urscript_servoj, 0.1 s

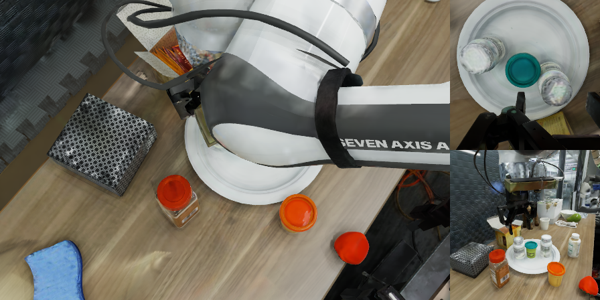R joints 10 10 7 -114 -4 122 40, 556 162 122, -2 -2 -100, 34 94 -3, 65. Camera 361 354 736, 23 -23 -95, -69 -72 0
servoj([0.1699, 0.1737, 0.1289, -1.9875, -0.0773, 2.1278, 0.6950])
rq_move(57)

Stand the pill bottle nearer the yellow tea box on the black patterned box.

servoj([0.1654, 0.1848, 0.1299, -1.9846, -0.0622, 2.1651, 0.6755])
rq_move(55)
